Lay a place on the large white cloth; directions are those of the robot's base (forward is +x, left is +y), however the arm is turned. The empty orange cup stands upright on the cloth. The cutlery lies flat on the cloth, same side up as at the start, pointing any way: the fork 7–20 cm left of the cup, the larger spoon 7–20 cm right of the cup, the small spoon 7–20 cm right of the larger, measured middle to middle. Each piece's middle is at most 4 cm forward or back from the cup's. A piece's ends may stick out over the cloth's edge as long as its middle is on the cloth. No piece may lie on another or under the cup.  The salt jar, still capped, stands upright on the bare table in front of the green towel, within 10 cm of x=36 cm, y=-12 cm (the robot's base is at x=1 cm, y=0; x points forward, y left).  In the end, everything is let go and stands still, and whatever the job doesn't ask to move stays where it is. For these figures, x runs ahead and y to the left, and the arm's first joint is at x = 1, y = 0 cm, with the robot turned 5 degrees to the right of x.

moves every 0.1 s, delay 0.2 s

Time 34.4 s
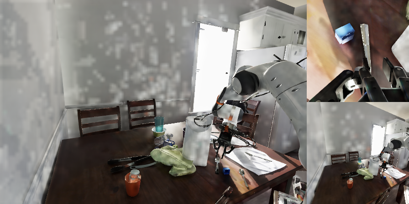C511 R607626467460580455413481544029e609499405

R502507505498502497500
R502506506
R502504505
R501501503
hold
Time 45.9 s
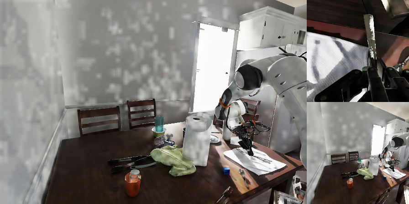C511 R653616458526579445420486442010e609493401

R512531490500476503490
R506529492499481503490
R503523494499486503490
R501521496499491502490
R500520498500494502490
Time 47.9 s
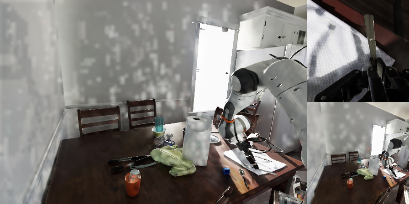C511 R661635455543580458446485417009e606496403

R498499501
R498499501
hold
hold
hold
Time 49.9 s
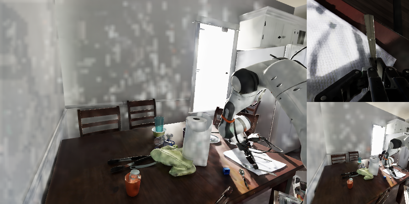C511 R661635455542580457445484418014e607496403

R500500501500500500506
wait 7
R500492500
R500484500
R493472496504507501500
R487460491508515501500
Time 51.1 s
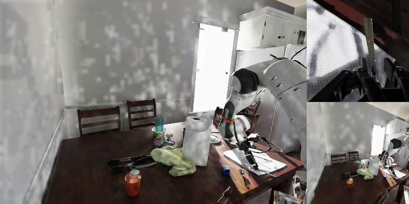C511 R661635455542580457445484418034e607495402

R482461486512521501500
R478466481514525501500
R476476476515526501500
R475483474515527501500
R475489475516527501500
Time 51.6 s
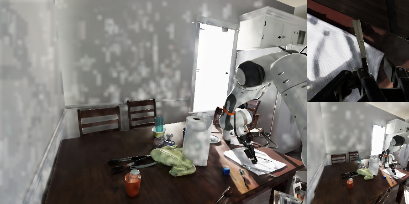C511 R656624454531585458429491430034e609488397

R475492477517527501500
R476493478517527501500
R476494478517527501500
R476494479518527501500
R475495478518528500500
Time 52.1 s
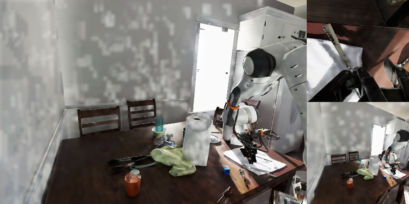C511 R649622449518591463412498452034e610480389

R475495478517528501500
R474496477517528501500
R475498478517527501500
R475499478517527501500
R476502478517528502500
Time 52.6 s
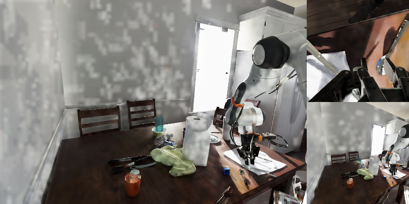C511 R641622444507597476401503483034e612474381

R477504479516527502500
R483503483512520501500
R487505486510515501500
R489506490508512501500
R491508492507510500500
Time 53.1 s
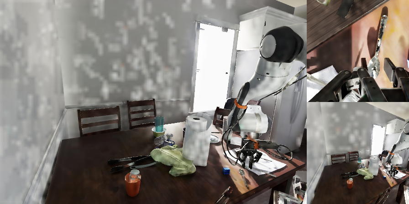C511 R634625439501600491401502512034e613470374

R494508493506508500500
R497509494506507499500
R500510495505507499500
R502511494505506498500
R504510495504505498500
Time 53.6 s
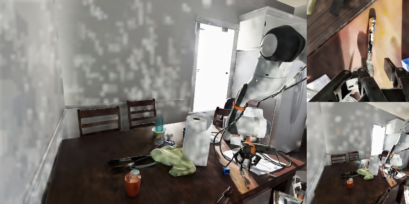C511 R630627438498600497403499522034e612470374

R505507495503503498500
R506505496503501498500
R507502497503500498500
R507502497502500498500
R506501496
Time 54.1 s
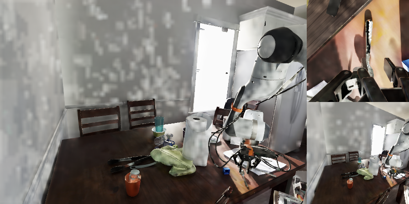C511 R629630437498600499404498527034e612471376

R505501496
R503501497
R501500498
hold
hold
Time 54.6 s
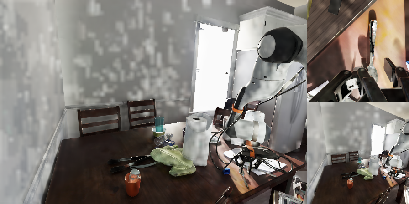C511 R630630436499600500404499528034e612471376

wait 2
R500506500
R499511500
R500515500
R501517499
R501517500
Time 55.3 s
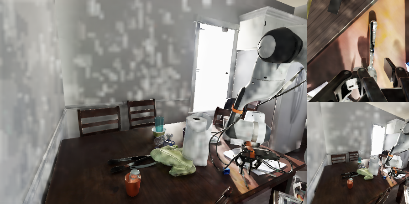C511 R630631436499600501404499527034e612471377

R501516502
R501515504
R501512505
R501511505
R501510505
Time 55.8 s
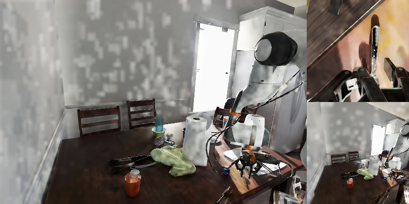C511 R630635434499600500404499527034e612473380

R500509505
R500507505
R500506505
R500505505
R500504505
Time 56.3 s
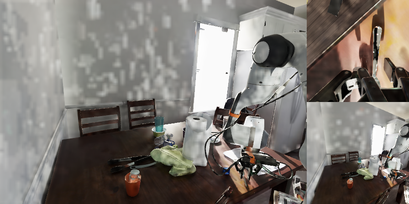C511 R630637435500600500404499526034e612475383

R500504505
R501504504
R500503502
R500502501
hold
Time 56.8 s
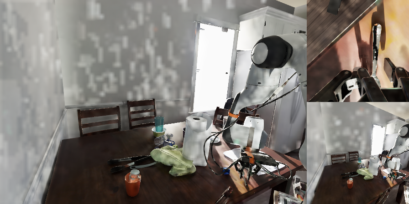C511 R630638436499600501404499527034e612475383

hold
hold
hold
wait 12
R500499499500501500466
R500498499500501500466
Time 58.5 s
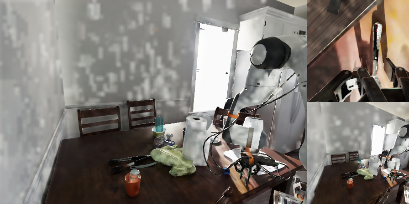C511 R630639436500600500404500527034e611476384

R500498499500501500468
R500499499500501500479
R500499499500501500488
R500499498500501500491
R500500498500501500492
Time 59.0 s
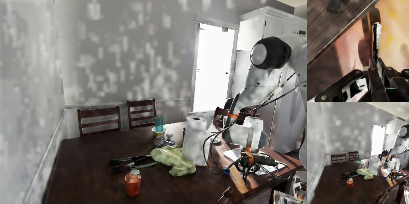C511 R630638436500600501404499527008e611476384

R500500499500501500492
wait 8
R500494500
R500488500
R504476504500499500492
R506465506500497500492
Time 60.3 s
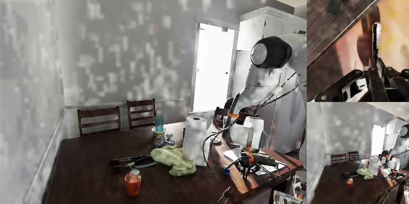C511 R631638436500600501404499529008e612475383

R513464514499493501492
R518467519499489502492
R525475524498485502492
R530482530498481501492
R535488534497479500492
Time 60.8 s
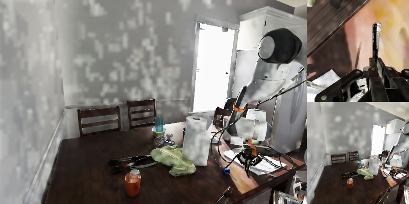C511 R636626442500600503403499523008e614471376

R538492537497477499492
R541497538497477499492
R542502538497477498492
R542506539496477498492
R540509539496476498492
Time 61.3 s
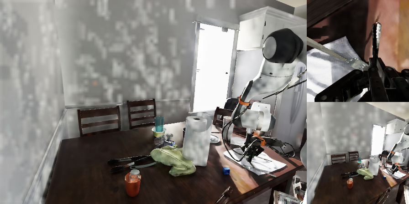C511 R645620453498600504400498503008e618471377

R539510540496476498492
R539511541496476498492
R540512541496476498492
R540512541496476498492
R540512541496476499492
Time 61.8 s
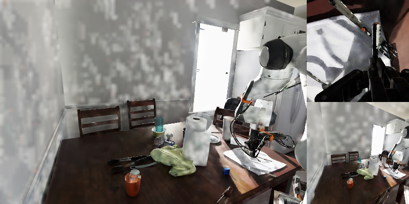C511 R659619467498600504403499476008e622476386

R540512541496476499492
R540513541497477499492
R540513541497477499492
R539515541496477499492
R539515541496476499492
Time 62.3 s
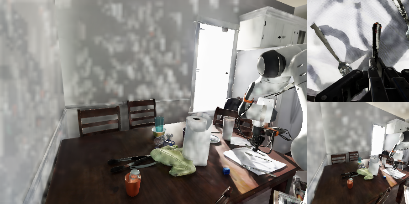C511 R672619481499600504411501453008e628484394

R539517542496476499492
R539518542497476499492
R540521541497476499492
R540523541497477499492
R539527540497478500492
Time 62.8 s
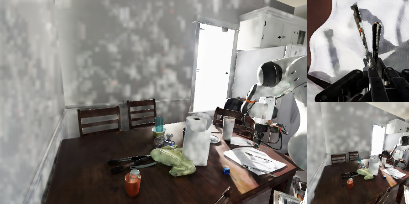C511 R684619494499600503426502433008e635494402

R535529537497480500492
R529528530497483500492
R523531523497488500492
R517532518497491500492
R513531514497493500492
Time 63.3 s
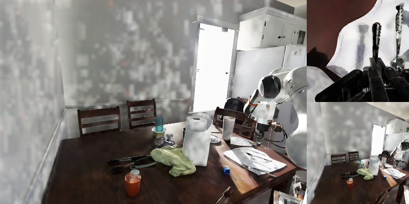C511 R694623504499600503439502421008e642505408

R511529511497494500492
R510526508497495500492
R510524506497495500492
R509520504497495500492
R507519502497495500492
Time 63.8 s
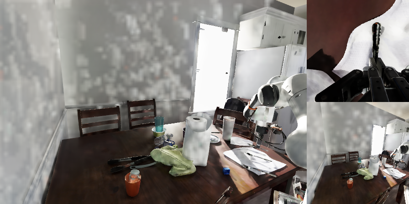C511 R697629509499600502441501419008e645514411

R506520501498496500492
R505521500498496500492
R505520499498496500492
R505518500498496500492
R505516500498496500492
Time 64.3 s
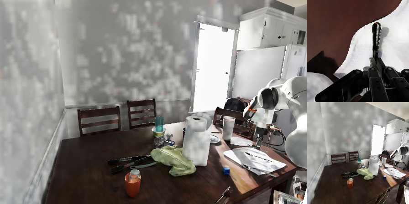C511 R698632509499600502442501419008e646517412

R505514501498496500492
R505513500498496500492
R505513500498496500492
R504512499498497500492
R503509499
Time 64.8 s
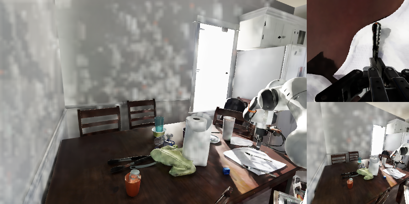C511 R698634510499600501443501418008e647519412

R501504500
hold
R499497501
R498497500
R499498499
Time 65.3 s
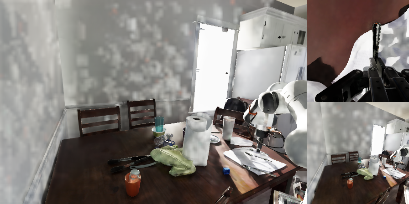C511 R699637510499600500445499417008e648522413

R499499498
R499500498
R499500498
R499500498
R499500498
R499500498
R499500498
R499499498
R499499498
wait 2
R499498500
R499498500
R499498500501500500540
R499498500501500500540
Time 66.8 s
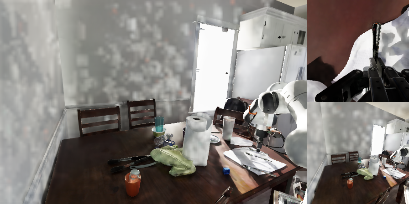C511 R699637509499600500445499417008e648522413

R500499500501500500540
R500500501501500500540
R501501501501500500540
R501501502501500500535
R501501502501500500525
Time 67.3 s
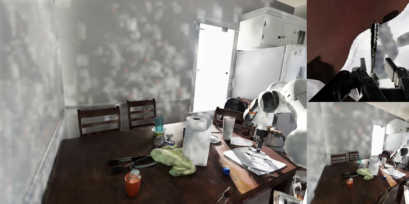C511 R699636509499600499445499417041e648521412

R501501502501500500516
R500501502500500500507
hold
hold
hold
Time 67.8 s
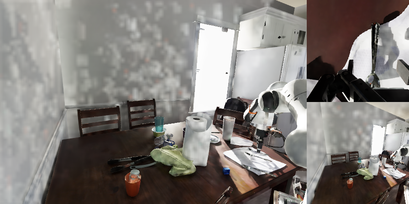C511 R699636509499600500445500417071e647520412

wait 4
R500493501
R500485501
R485471487
R469459472
R459460461
R455466455
R456474450499500499500
R467483455
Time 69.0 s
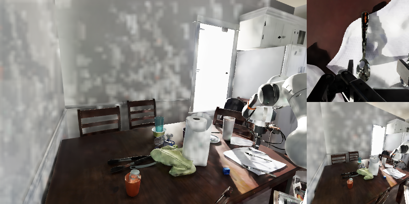C511 R690626506498600501446500416071e643510409

R470487454
R470488455
R468488454
R473488460
R471488460500501498500
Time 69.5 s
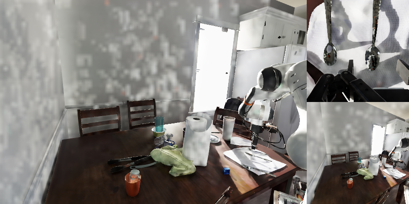C511 R677623495498600500447499415071e636495403

R470488460
R468488457
R474489463
R473488462
R472488461
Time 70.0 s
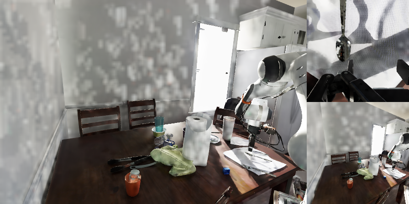C511 R665621484497600500448498415071e630486396

R469488459501501498500
R474488464
R473488463
R472488462
R469488460501501498500
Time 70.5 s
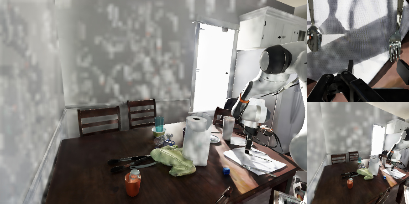C511 R653619474497600500448498414071e626478389

R474489465
R472488465
R471488465501500498500
R468488463
R473489469
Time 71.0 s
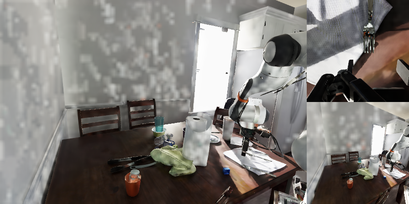C511 R641618464498600499449498414071e622473381

R472489469
R470489468
R467489467
R463489466
R461488466502500499500
